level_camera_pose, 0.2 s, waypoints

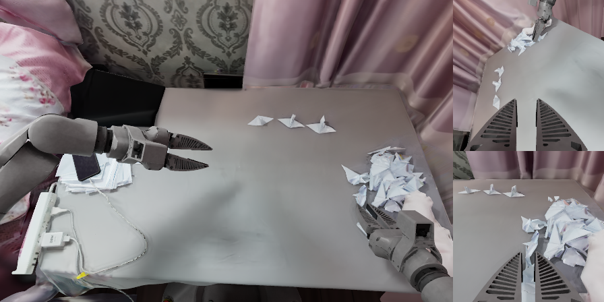R 370 693 180, 0 67 74, 100 1 0, 23. L -81 571 294, 77 62 16, -24 50 -83, 38. Camera 716, -3 88 48, 100 4 0
R593673295500567574600501500023 L480643323577562516476550417038

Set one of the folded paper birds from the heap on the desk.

R592674296500567574600500500018 L480643323577562516477550417037
